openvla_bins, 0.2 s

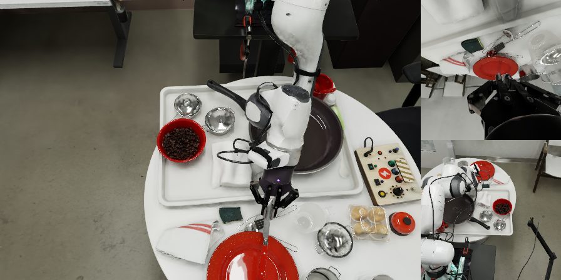R 156 199 850, -11 90 41, 98 17 -10, 16. Camera 980, -1 -46 -89

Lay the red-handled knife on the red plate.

128 128 128 127 127 127 1
